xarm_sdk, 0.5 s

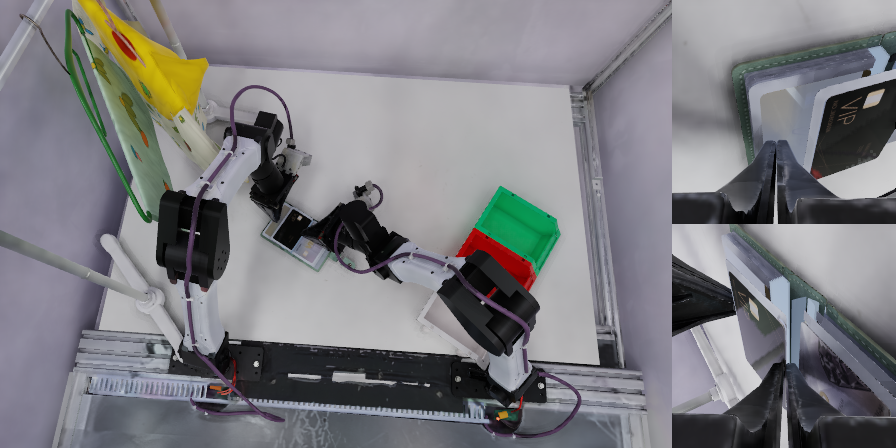R 299 132 26, 41 72 -56, -27 -49 -83, 2. L 334 209 25, -18 -26 -95, -44 -84 31, 0. Camera 44 49 966, 28 2 -96, 7 -100 0
right.set_servo_cartesian([298.6, 131.9, 26.1, -124.3, -0.3, -29.4])
right.set_gripper_position(19)
left.set_servo_cartesian([333.5, 209.1, 24.5, 161.9, 2.4, -28.1])
left.set_gripper_position(0)

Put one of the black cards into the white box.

right.set_servo_cartesian([292.0, 122.9, 26.9, -126.4, 0.2, -28.4])
right.set_gripper_position(0)
left.set_servo_cartesian([334.4, 210.4, 14.5, 162.1, 1.1, -27.6])
